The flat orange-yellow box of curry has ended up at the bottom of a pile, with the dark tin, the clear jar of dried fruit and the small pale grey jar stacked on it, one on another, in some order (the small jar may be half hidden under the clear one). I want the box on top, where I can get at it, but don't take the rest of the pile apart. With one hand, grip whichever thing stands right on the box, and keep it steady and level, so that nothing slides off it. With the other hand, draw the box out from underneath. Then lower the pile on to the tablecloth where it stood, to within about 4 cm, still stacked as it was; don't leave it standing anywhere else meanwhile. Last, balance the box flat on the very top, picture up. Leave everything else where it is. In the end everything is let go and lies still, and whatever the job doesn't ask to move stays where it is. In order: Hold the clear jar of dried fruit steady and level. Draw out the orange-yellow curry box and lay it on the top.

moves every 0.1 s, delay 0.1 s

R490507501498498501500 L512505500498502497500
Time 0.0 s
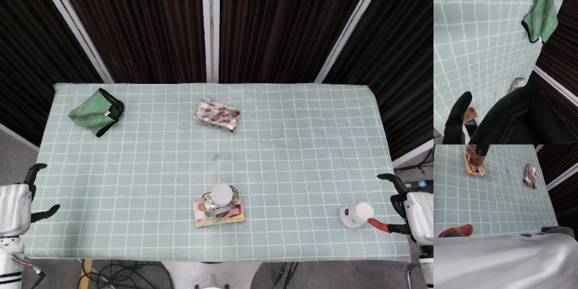C567 R595667286435563543513454588097e617600205 L396668293538572559485442580096e377609210

R481514503496496502500 L523511501495504494500
R473519504494495503500 L532515502493506492500
R472520504494495502500 L534516502493507492500
R472519504495495502500 L533516501493507492500
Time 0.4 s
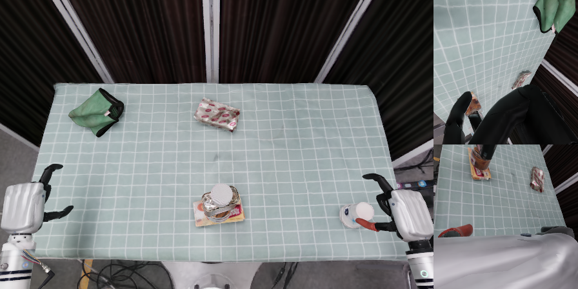C567 R586674287432564535509460591097e616602208 L407673293548572550486450585096e378610212

R472519504494495503500 L533516501493506492500
R471520504494495503500 L533516501493506491500
R472519503494495503500 L534515501493506491500
R472520503494495503500 L533515501493506492500
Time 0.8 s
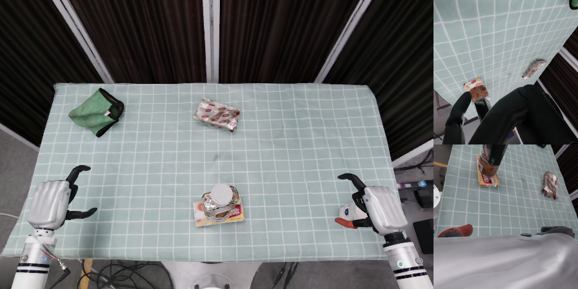C567 R574682289427564524503468595097e615607214 L422680294562569537489461591096e379612217

R473520504494494502500 L534515501493506492500
R473520504495494502500 L533516501493506492500
R473519504495495502500 L533515501493506492500
R472520504494495503500 L533516501493507492500
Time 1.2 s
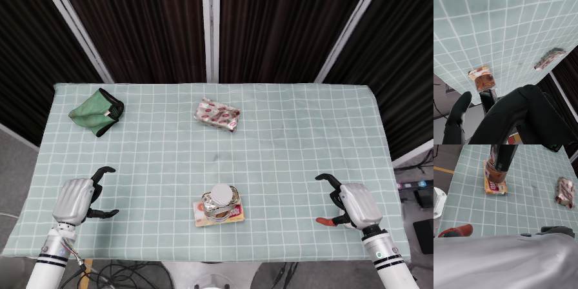C567 R565689290424563515498474597097e613611219 L433685294571565527492470595096e381614221

R472519504494495503500 L533515502494507492500
R473520504494495502500 L532516502494506493500
R472520504494495502500 L534515502493506492500
R473519504495495502500 L533514501493506492500
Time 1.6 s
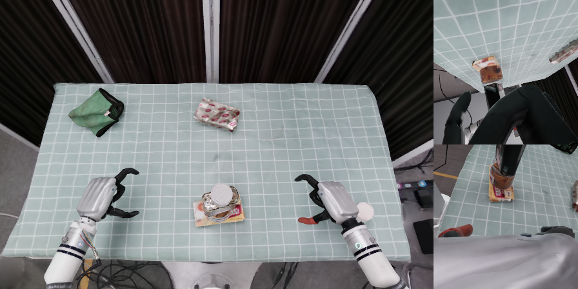C567 R554697292421561504492483598097e610615224 L446691295580558514498480598096e384618227

R473518504495495503500 L532515502493506493500
R472519504495494503500 L533516501493506492500
R472519504495494502500 L533515501494507492500
R472520503495495502500 L533516501494507493500
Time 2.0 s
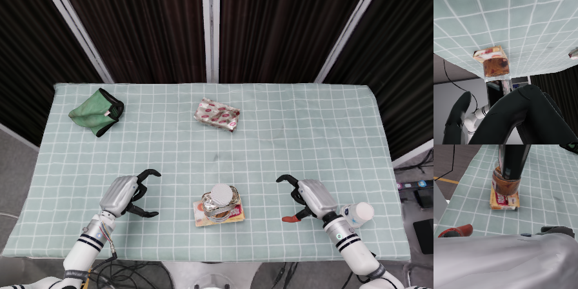C567 R544704293419558494485489598097e605620230 L459697295587549502504489599096e389622233

R473520503494495502500 L532517501494507493500
R475518502495495502500 L531515500494506493500
R484511502497497501500 L520510500497504496500
R486510500498497500500 L516509499498503497500
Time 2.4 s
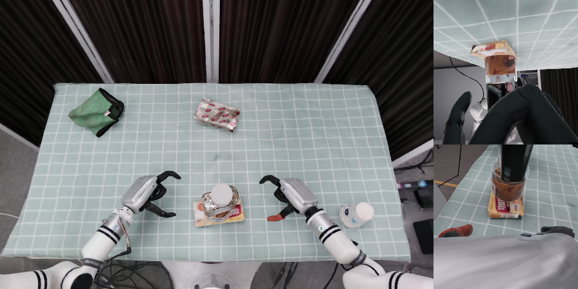C567 R534711294418556486480495598097e600625235 L470703295591541491511496599096e395627237

R487510501498498501500 L514509499497503497500
R487510500498498501500 L515509498497504497500
R490509499498498500500 L512508499498503497500
R491507499498498500500 L510507499498502498500
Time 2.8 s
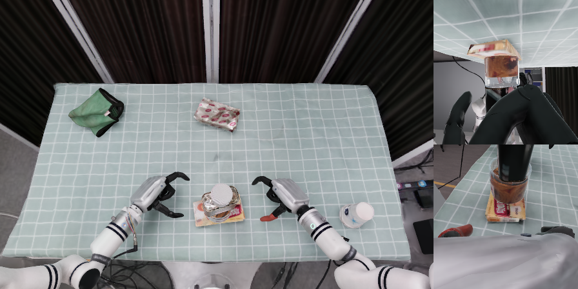C567 R531714294418554483478497597097e598627237 L475706295592536487514499599096e398629239

R493505499 L509506498498502499500
R494505499499498501500 L508505499499502499500
R494505500 L507505499499502498500
R494506500499498500500 L507505499
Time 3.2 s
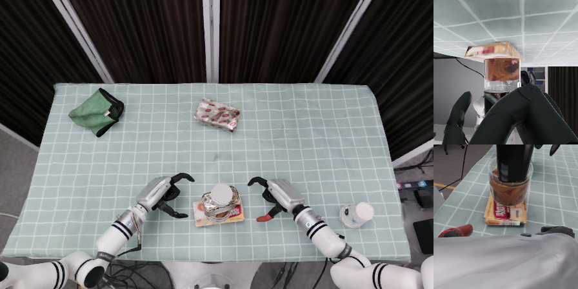C567 R528716294418553480476499597097e596629238 L477708295593534485516500599096e400631240

R494505499 L507504499499502499500
R497503499 L505502498
R498501499 L502501499
hold
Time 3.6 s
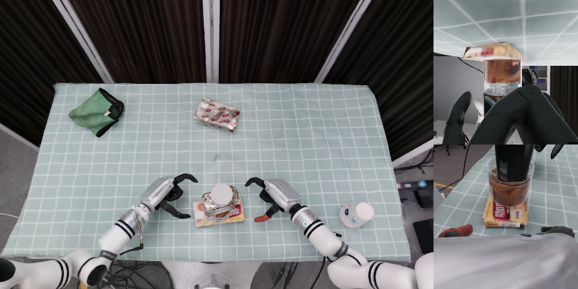C567 R527717294418553479475499597097e594630239 L479709295593533483518501598096e402632241

hold
hold
R493509497 L512505495
R488516494500499500500 L522509491
R490513494 L519507493
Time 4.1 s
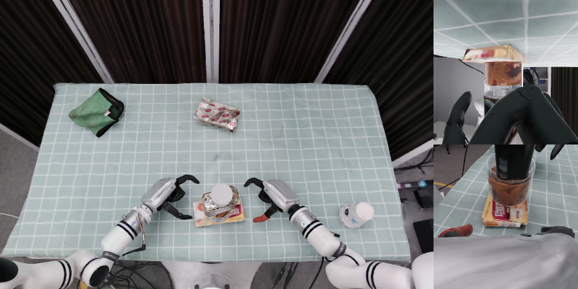C567 R524720293418553479474499597097e593632238 L483710293593534482519501598096e403634240

R490508495 L515504496
R489506497 L514503498
R487505497 L517501496
R491504498 L514501498
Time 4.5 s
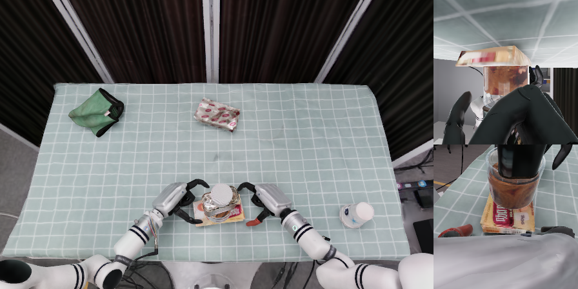C567 R520723292418553478474499596097e590635238 L489712291593533482518501598096e406637240

R493503499 L511500499
R494502499 L509500499
R494501499 L508500499
R494500499 L508500499
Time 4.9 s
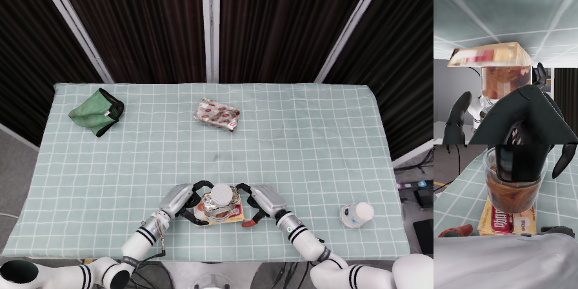C567 R517724291418553478474499597097e589637238 L493712290593533483518501598096e408639240

R493500499 L508500499
R493500499 L507500500
R495500499 L505499500
R497500499
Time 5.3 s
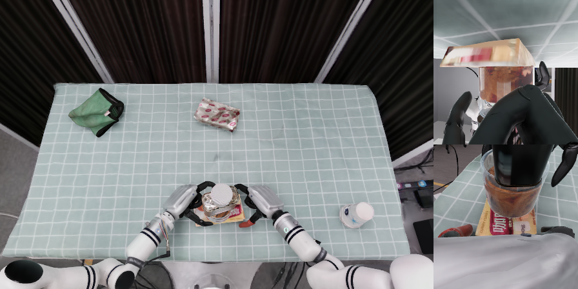C567 R515724291418553478474499597097e588638238 L496712290593533482518501598096e410640240

hold
hold
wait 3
L500500500500500500460
L500500500500500500460
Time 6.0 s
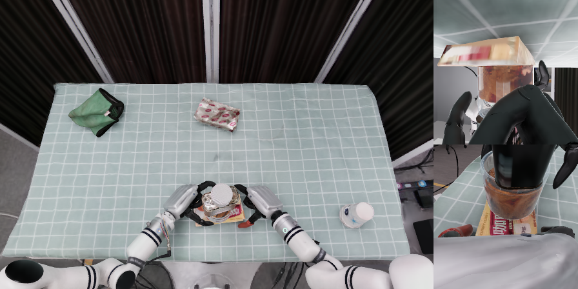C567 R515724291418553478474499597097e588638238 L496712290593533483518501598076e410640240

L500500500500500500460
L499500500500500500460
L499500500500500500460
L499499500
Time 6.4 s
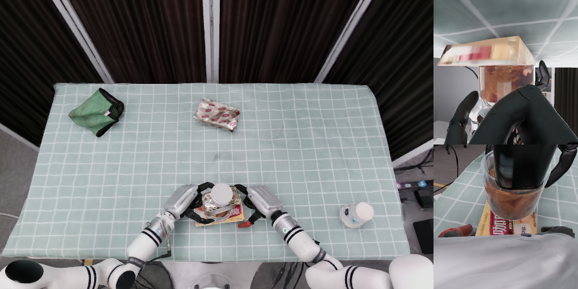C567 R515724291418553478474499597097e588638238 L496712290593533483518501598077e410640240

L499498500
R500500500500499500460 L499495500500500499490
R500500500500499500460 L499493500
R501500500500500499460 L499493501500499498490
R501500500500500499460 L500492502
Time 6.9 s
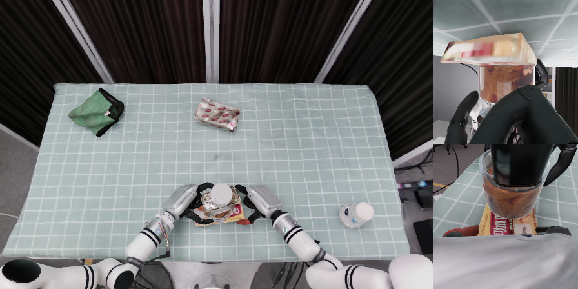C567 R515724291418553478474499597079e588638238 L495711289593532482519502598077e409639240

R501500500499500500460 L499490502501499497490
L499490503502499497490
L499491503502499498490
L500492502
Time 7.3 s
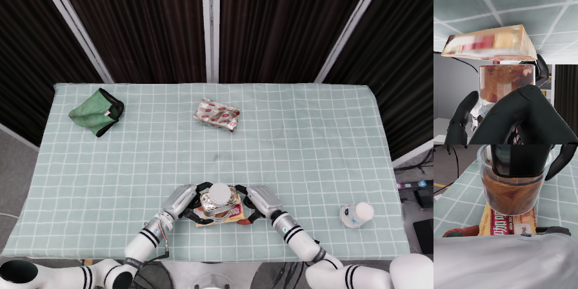C567 R515724291418553478474500597078e588638238 L495709289594531482518501598077e408639240

L500493502
L499494503
L499495504
L499495504
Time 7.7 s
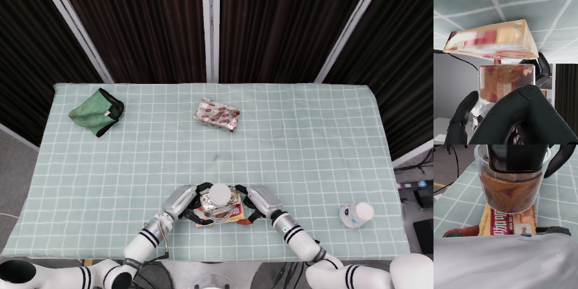C567 R515724291418553478474500597078e588637238 L495709289593531482518501598077e407638240

L499495504
L500495504
L500496502
hold
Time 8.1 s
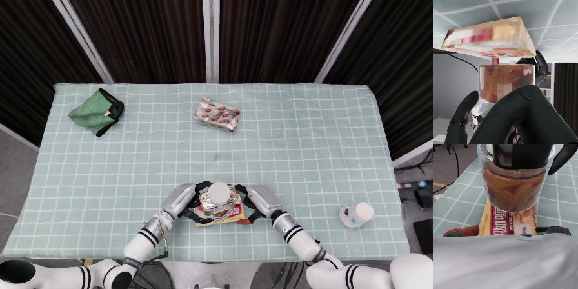C567 R515724291418553478474500597078e588637238 L495708290594530483518500598077e407638240

hold
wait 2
R509499501
R517498503
R529498506
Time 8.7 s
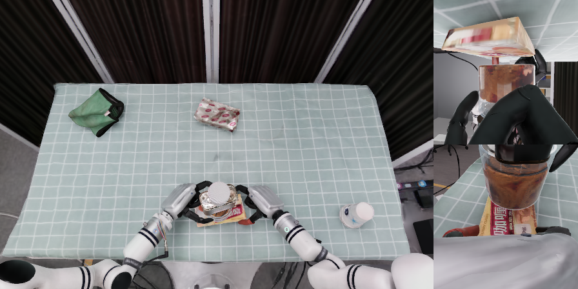C567 R518723291418552477474501596078e589636238 L495707290594530483518500598077e407638240

R535498507
R529499506
R528498506
R531498505
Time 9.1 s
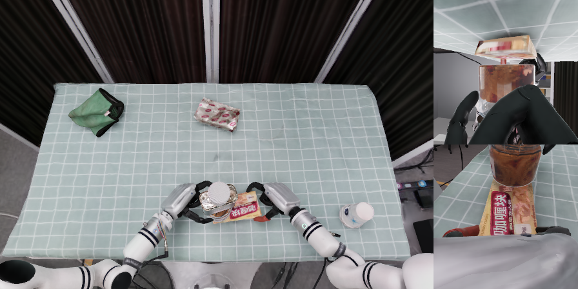C567 R529723293418552477474501597078e592633238 L495707290594530483518500598077e407638240

R538499507
R536496506
R535492506
R534491506
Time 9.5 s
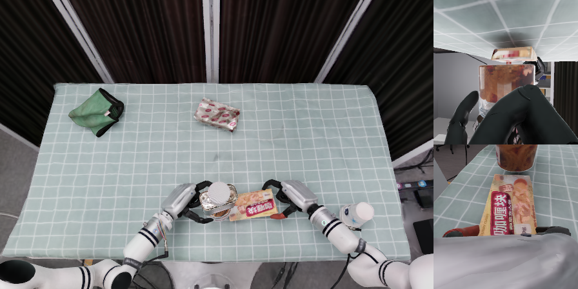C567 R544722295418552477474501597078e595630238 L495707290594530483518500598077e407638239

R524480504 L500505500500500499490
R513469501 L500509500
R507463502 L500512498
R504462503 L502512497
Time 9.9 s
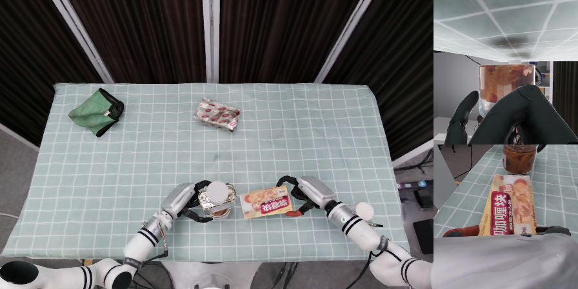C567 R552712296418553478474501597078e600621238 L495710290594529484517500599077e409640239

R500462502 L501512498501501500490
R498461502 L501512498
R498461502 L501510498
R499460502 L501508498
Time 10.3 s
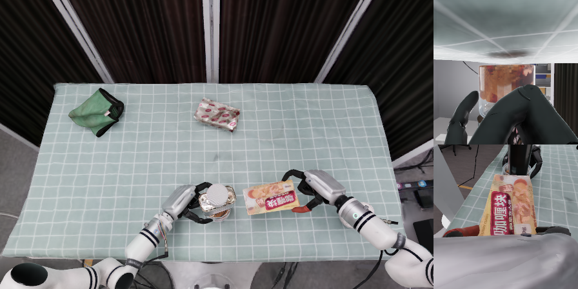C567 R552698296418553477474501597078e604607238 L495714290594529483518499598077e411642238

R499460502 L501507498
R499460501 L501506498
R498461501 L501505499
R498462502 L501503499500500499490
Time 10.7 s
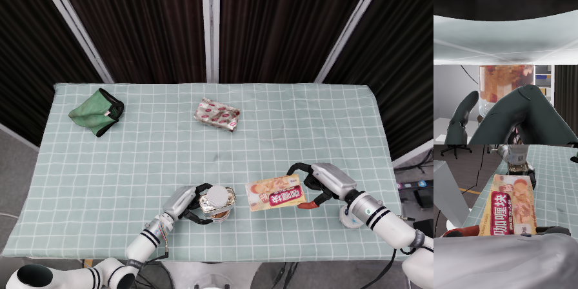C567 R552683296418553478474501597078e605593237 L495716290594529483518499598077e413643238

R498476502 L501502499
R498480501 L502502498
R497480499 L501502498
R498478501 L501501498
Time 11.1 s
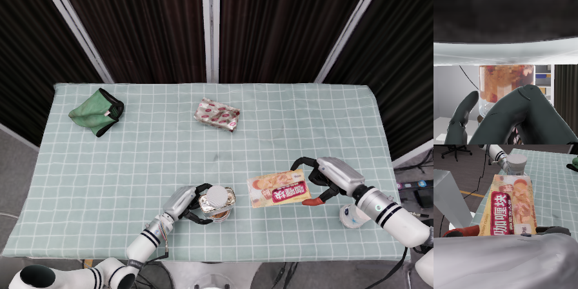C567 R552674297418553478474501597078e605584235 L495716290594528483518499598077e413644237

R498482500
R497486500
R497489500 L500501500500500500523
R497490500 L500501500500500500523
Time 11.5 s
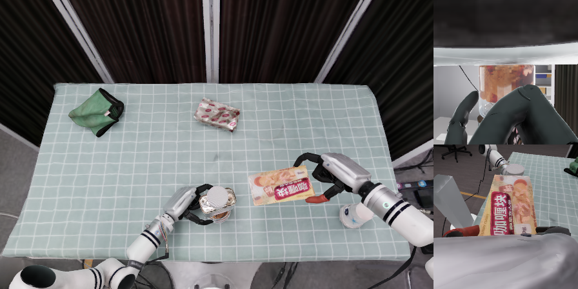C567 R553669297418553478475501597078e604579233 L495716290594528483518499598077e413644237

R497490500 L500500500500500500519
R497490500 L500503498499500501506
R497491500 L499503499
R497492500 L498502500
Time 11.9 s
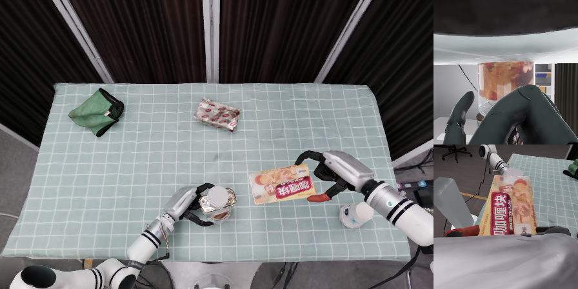C567 R553666297418553478475501597078e604577233 L495715290595528483518498598089e414644237

R497495500 L498502500
R497497500
R497498499
R497498499
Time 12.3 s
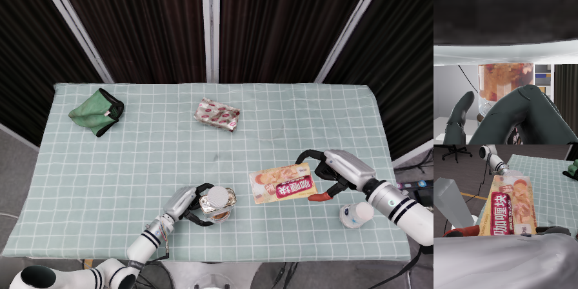C567 R553665297418553478474501597078e603576232 L495716290595528484517499598089e413644237

R497498499
R497498500
R498499500
hold
hold
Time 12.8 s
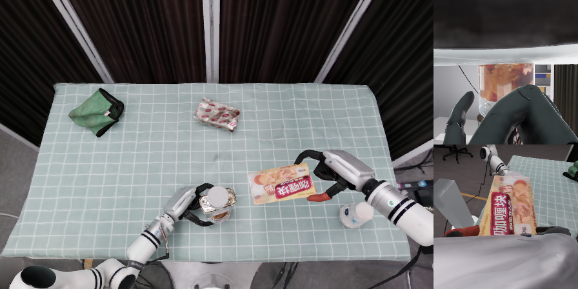C567 R552664297418553478474500597078e603576233 L495716290595528484517499598089e413644237

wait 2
R489501499 L492498502
R479502498 L484495503
R467503495499500502490 L473492505
R464503494498500503490 L469488505
R467503494497500503490 L471490506
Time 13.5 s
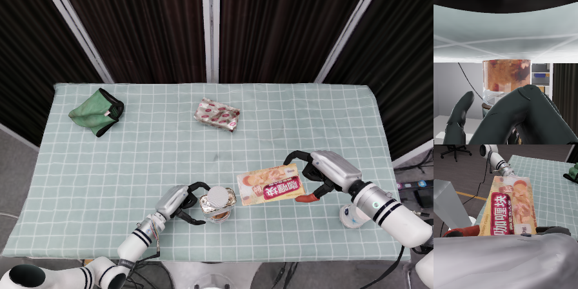C567 R541665296418553478474499596078e602577235 L486713291595528484517499599089e408640238

R468503495 L474484503
R465504495 L475478500
R466502494498500503490 L477478501
R467502495498500503490 L483482501
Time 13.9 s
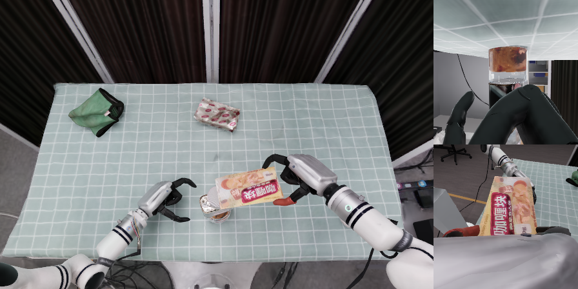C567 R529667294417551477474501596078e600580240 L476706292595528484517499599089e400633239

R470503496 L488485500
R471502495499500502490 L490487500
R479501496 L492491500
R484503497 L496495499
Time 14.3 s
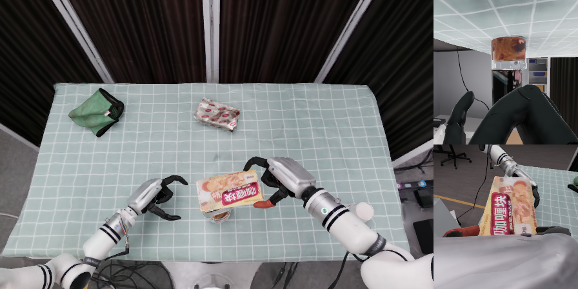C567 R519668293417550477474501597078e596583245 L472702292595528484517499599089e396628239

R486505498499500501490 L499498500
R488506497
R490505498
R492504499
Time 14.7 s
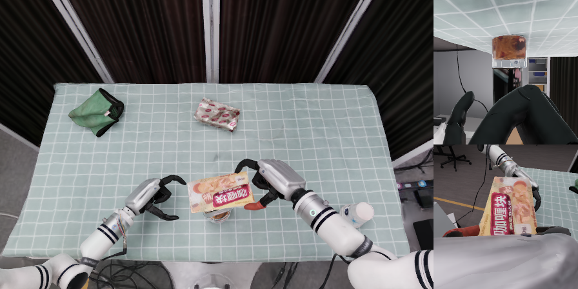C567 R515670292416550477474501597078e593586248 L471701292595528484517499599089e396627239

R495502499
R498504499
R499506500
R500509499
